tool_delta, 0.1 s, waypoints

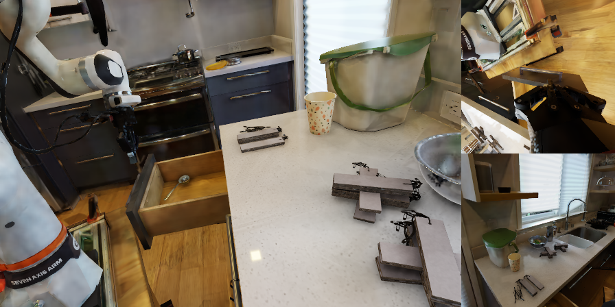R -389 372 705, 5 91 -41, -9 41 91, 0. Camera 369, -8 49 87, 99 17 0

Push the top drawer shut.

R537498520496502501499
